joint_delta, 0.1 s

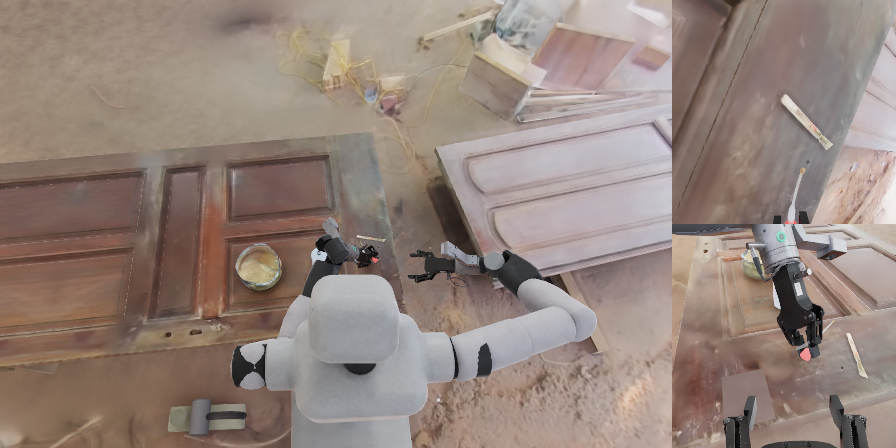R joints 57 73 -103 -81 61 -33 51, 361 -220 95, 18 89 -41, 98 -20 0, 70. L joints -16 -7 25 -82 -106 34 69, 419 -98 32, 19 -57 -80, 46 -67 59, 17. Camera -149 48 1359, 47 -1 -88, -4 -100 -1

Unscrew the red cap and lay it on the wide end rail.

R500500500500500500500501 L492516517515492490478483
